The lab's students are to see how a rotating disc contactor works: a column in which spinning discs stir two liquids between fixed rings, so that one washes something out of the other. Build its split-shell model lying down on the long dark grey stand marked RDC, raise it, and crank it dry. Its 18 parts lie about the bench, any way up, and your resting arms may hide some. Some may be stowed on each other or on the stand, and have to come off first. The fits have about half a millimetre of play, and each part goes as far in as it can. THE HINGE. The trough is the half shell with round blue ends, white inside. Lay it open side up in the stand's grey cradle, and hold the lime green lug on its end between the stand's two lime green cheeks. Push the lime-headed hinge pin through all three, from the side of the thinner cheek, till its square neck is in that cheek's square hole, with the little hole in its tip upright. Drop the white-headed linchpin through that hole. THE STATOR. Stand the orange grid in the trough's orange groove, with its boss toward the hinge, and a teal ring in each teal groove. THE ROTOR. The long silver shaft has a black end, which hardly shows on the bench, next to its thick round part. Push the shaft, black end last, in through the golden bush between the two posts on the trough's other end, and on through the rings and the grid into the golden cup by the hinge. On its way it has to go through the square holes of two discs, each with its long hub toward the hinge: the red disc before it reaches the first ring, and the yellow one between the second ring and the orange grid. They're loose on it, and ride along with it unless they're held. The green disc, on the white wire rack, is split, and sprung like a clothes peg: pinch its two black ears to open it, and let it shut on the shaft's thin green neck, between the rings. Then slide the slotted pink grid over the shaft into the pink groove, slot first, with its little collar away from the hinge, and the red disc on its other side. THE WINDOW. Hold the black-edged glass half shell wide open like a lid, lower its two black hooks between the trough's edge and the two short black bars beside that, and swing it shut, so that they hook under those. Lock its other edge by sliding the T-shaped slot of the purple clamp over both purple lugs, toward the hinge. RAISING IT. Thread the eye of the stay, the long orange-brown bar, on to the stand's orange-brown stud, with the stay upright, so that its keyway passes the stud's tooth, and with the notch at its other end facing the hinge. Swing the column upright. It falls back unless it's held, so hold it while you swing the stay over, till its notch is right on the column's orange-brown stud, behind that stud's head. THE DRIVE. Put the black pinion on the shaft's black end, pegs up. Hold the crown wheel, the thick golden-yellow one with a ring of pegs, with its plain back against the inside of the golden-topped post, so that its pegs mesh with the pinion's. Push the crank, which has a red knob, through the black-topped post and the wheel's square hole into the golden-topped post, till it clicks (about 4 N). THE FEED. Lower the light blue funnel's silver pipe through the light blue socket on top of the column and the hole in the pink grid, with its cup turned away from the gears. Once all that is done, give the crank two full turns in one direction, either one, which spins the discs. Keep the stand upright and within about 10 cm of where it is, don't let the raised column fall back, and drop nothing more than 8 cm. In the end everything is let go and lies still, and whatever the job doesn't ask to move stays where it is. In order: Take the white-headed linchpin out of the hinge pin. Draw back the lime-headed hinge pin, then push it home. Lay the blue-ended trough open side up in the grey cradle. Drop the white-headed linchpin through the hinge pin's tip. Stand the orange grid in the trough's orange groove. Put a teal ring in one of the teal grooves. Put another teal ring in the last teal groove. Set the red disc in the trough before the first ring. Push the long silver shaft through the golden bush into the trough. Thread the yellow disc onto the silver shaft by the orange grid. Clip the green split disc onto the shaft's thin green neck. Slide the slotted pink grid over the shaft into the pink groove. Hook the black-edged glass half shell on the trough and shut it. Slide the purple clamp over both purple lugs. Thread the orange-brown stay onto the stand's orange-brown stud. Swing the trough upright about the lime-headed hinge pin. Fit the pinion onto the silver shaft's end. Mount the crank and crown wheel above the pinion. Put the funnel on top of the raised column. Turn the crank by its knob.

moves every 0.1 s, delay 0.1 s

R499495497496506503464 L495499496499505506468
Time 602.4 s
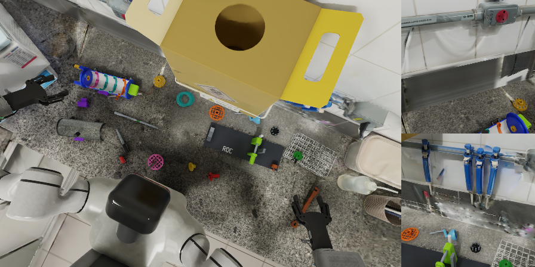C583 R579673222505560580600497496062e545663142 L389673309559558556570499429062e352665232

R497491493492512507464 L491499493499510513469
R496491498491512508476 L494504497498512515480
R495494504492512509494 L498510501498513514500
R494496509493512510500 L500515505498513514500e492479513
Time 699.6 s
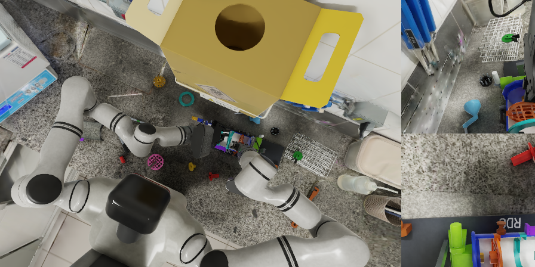C583 R537706263508597524406500533014e570626209 L526707275576564511482538409010e417656293

L506503499504504499490
L506504499504504500490
L505505499504504500490
L504503498504504499490
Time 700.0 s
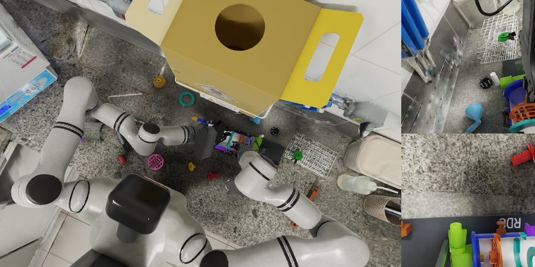C583 R537706263508597524406500533014e570626209 L528709276577563511476544414010e418656292

L503503499503503499490
L503504499503503500490
L504504499503503500490
L504502499502503499490
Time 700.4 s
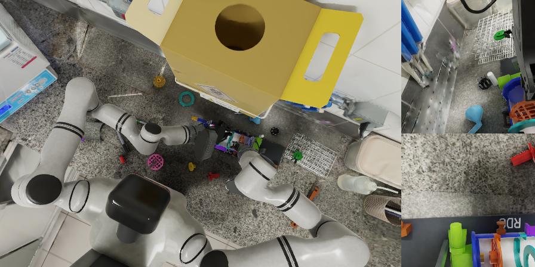C583 R537706263508597524406500533014e570626209 L529711276578562511473549417010e419656292

L502500498
hold
hold
hold
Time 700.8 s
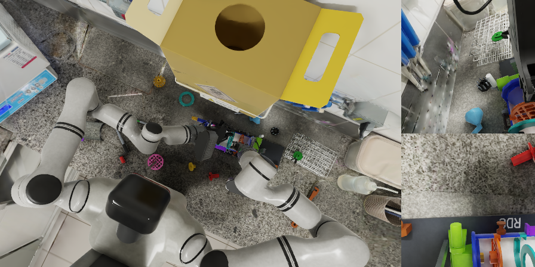C583 R537706263508597524406500533014e570626209 L530711276578561510472550418010e419656292

L500503499
L500507499499501500490
L500510499
L500508499
L500506499
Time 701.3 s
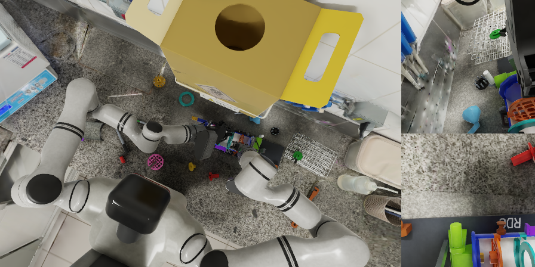C583 R537706263508597524406500533014e570626209 L530714276578561510471550418010e418658292

L501505498
L501505499
L500505498
L500505498
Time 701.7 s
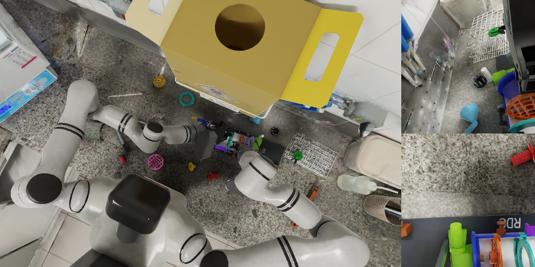C583 R537706263508597524406500533014e570626209 L530716276578561510471550418010e418659291

L500506498
L500505498
L500503499
hold
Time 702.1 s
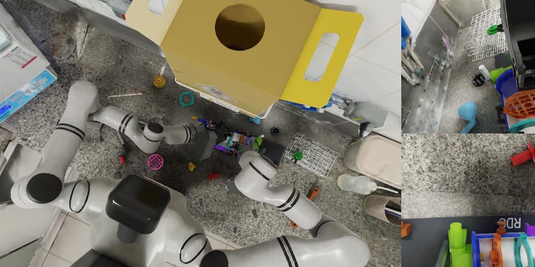C583 R537706263508597524406500533014e570626209 L530718276578561509471550418010e417660291

hold
hold
L500500499500500500514
L500500499500500500512
L500500499500500500509
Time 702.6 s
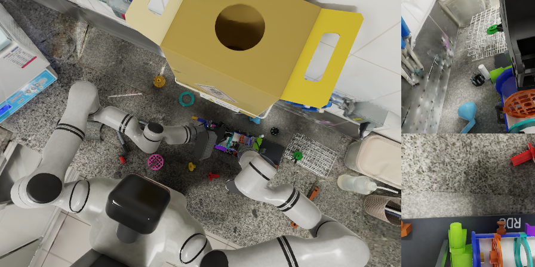C583 R537706263508597524406500533014e570626209 L530718276578561509471550418016e417660291

hold
hold
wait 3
L494495499
L488490498
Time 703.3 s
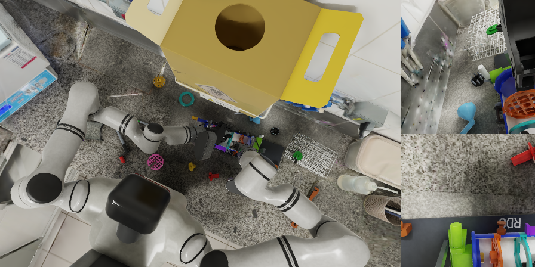C583 R537706263508597524406500533014e570626209 L530718275578561509471550418021e417660291

L479483501
L471478502499498500500
L464473507494495500500
L460470512490492500500
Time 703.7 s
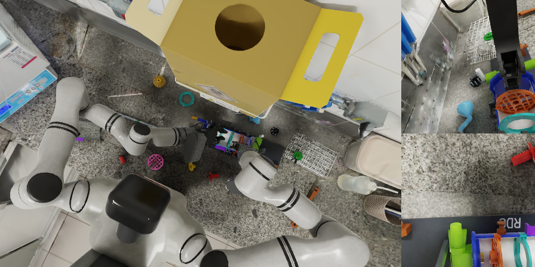C583 R537706263508597524406500533014e570626209 L521709273579561508472547416021e409657293

L461481519490492500500e454487501
L464493521492493500500e453492495
L466498520491492500500
L468500519492494500500
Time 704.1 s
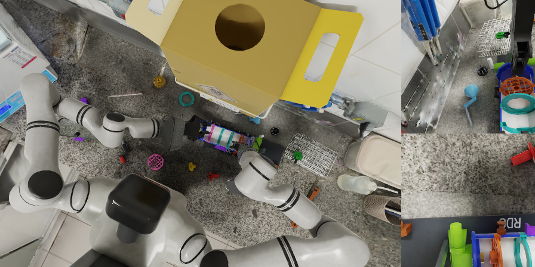C583 R537706263508597524406500533014e570626209 L506702278579561507481535408021e392651293

L467506521493495500500
L468508522493494500500e462486486
L468510522493494500500e467486485
L470512520493494500500
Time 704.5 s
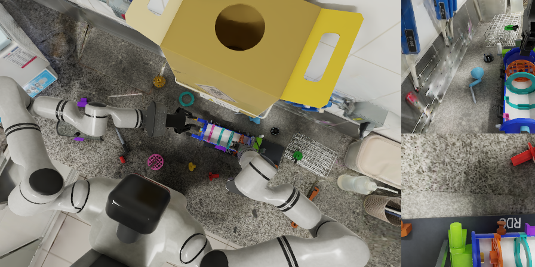C583 R537706263508597524406500533014e570626209 L494704285579562505487525404021e377644289

L470514521494494500500
L471514520495495499500
L472515522495495499500
L474513523495495499500
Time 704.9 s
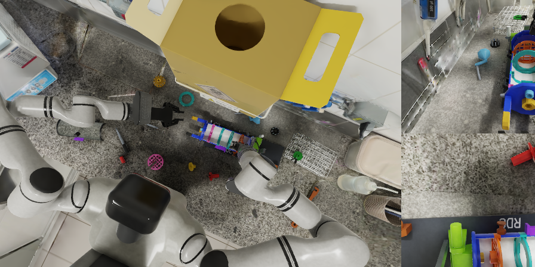C583 R537706263508597524406500533014e570626209 L481712291578562504493515401021e370635285

L479508528497495498500
L486505524500499497500
L484514515498499499500
L487513508
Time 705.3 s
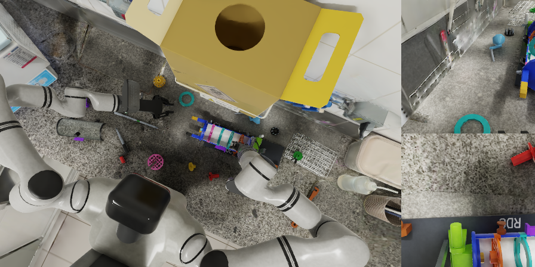C583 R537706263508597524406500533014e570626209 L471718300579562505500507400021e376624289

L493512506498499500500
L497513506497498500500
L498513506498499500500
L499510504498499499500
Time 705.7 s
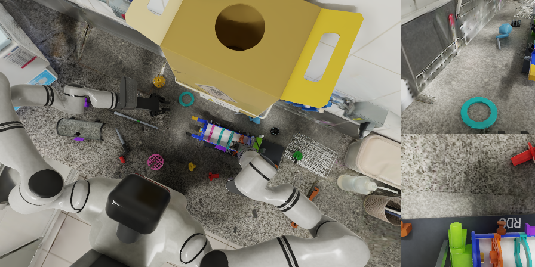C583 R537706263508597524406500533014e570626209 L468724303578562505503504400021e375628289

L499508504
L500506502498500500500
L500505502
L500504503500500499500e494510497
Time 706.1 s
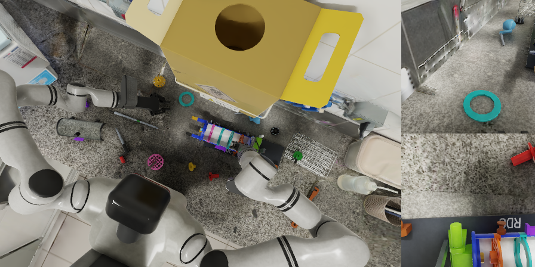C583 R537706263508597524406500533014e570626209 L467727304578562504504501400021e375631289

L500503502e493510496
L497507502499499501500
L499505503
L500501502e497505498
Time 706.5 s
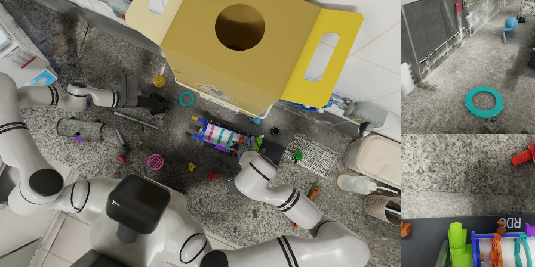C583 R537706263508597524406500533014e570626209 L467729305578562504505500400021e374634288

Le496504497
L499501501
hold
hold
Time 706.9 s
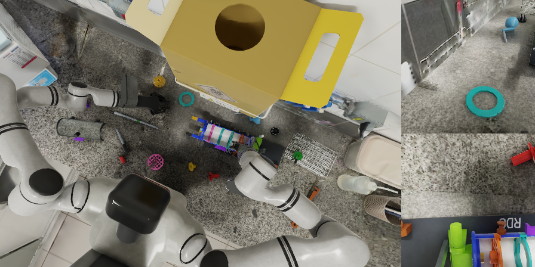C583 R537706263508597524406500533014e570626209 L467730305578562504505500400021e373635288

hold
hold
hold
hold
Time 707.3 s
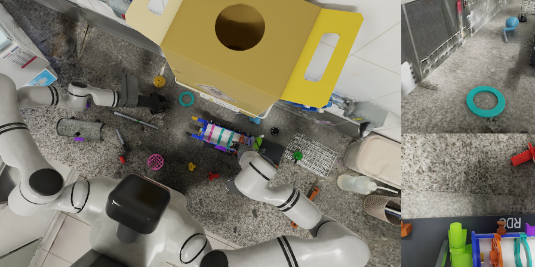C583 R537706263508597524406500533014e570626209 L467729306578562504505500400021e374635288

hold
L514496501
L527491501
L534493500
L528500500
L522502500
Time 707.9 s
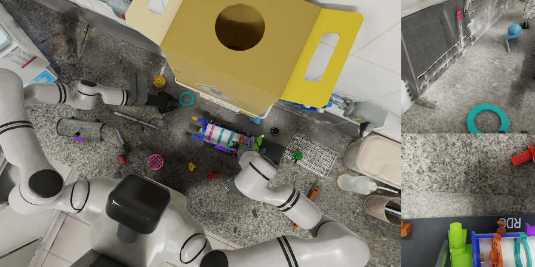C583 R537706263508597524406500533014e570626209 L477727306578562504505500400021e379635291

L516505500
L512507501
L510507500
L509505499
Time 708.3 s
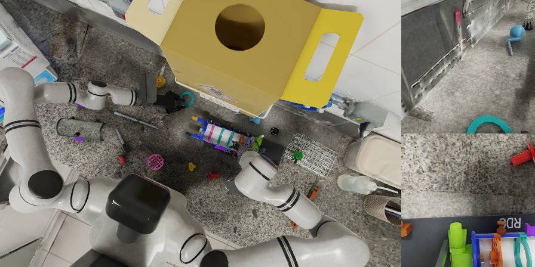C583 R537706263508597524406500533014e570626209 L483730307578562504505500400021e383638293

L506504500
L503503500
L503503500
L504503500
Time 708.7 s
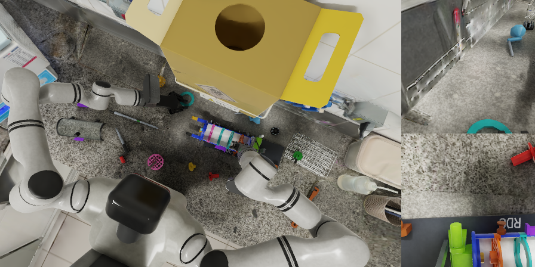C583 R537706263508597524406500533014e570626209 L485731307578562503505500400021e385640293

L504503500
L504503500
L503503501
L502502501
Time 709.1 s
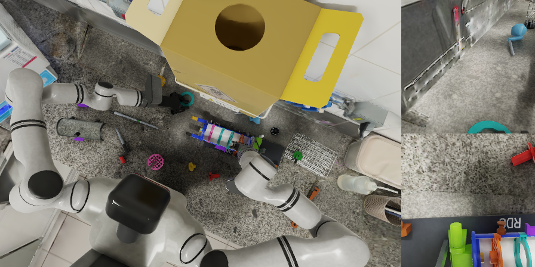C583 R537706263508597524406500533014e570626209 L487732307578562504505500400021e386641294

hold
hold
hold
L500500500500501501479
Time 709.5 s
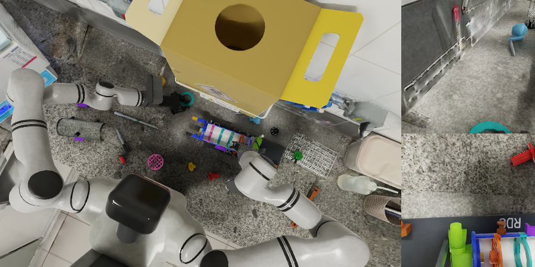C583 R537706263508597524406500533014e570626209 L487732307578562504505500400021e387642294

L500500500500501501479
L500499501501500500490
L499500501500500500490
L499501499500500500490
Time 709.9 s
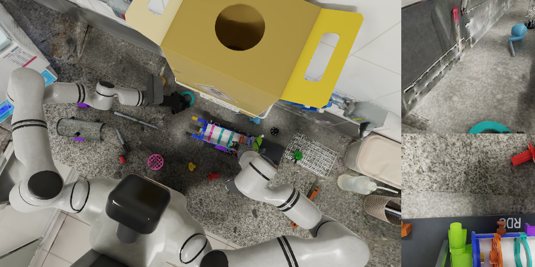C583 R537706263508597524406500533014e570626209 L487732307578562503504500400010e387641294

hold
hold
hold
hold
